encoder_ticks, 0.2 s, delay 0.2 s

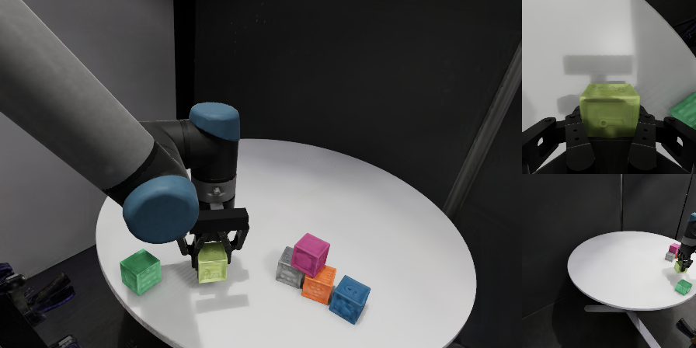R joints -212 -72 125 -143 -90 98, 468 -134 67, 1 0 -100, -77 64 0, 45. Camera 115 -449 515, 75 47 -47, 58 -81 10
-365,1227,3471,420,1026,3160,45

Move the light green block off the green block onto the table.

-366,1264,3480,374,1026,3160,5
